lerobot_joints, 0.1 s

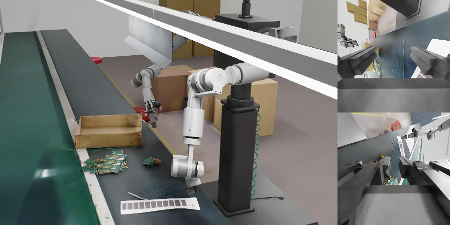R joints 116 -52 -124 -94 93 44 -122, 369 -113 176, 14 85 -51, 41 42 81, 18. L joints 3 61 100 -71 114 82 -111, 364 307 85, -19 -81 -55, -8 57 -82, 72. Camera 934 1677 917, -32 -88 -34, -94 34 0
{"right_j1.pos": 116.3, "right_j2.pos": -52.3, "right_j3.pos": -124.0, "right_j4.pos": -93.9, "right_j5.pos": 93.4, "right_j6.pos": 43.8, "right_j7.pos": -122.3, "right_grip.pos": 25, "left_j1.pos": 3.1, "left_j2.pos": 61.0, "left_j3.pos": 100.2, "left_j4.pos": -70.6, "left_j5.pos": 114.1, "left_j6.pos": 82.3, "left_j7.pos": -110.7, "left_grip.pos": 98}

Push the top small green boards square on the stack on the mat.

{"right_j1.pos": 116.6, "right_j2.pos": -52.1, "right_j3.pos": -124.0, "right_j4.pos": -93.9, "right_j5.pos": 93.8, "right_j6.pos": 44.4, "right_j7.pos": -122.1, "right_grip.pos": 27, "left_j1.pos": 2.1, "left_j2.pos": 60.9, "left_j3.pos": 100.6, "left_j4.pos": -71.7, "left_j5.pos": 114.3, "left_j6.pos": 82.1, "left_j7.pos": -110.4, "left_grip.pos": 100}
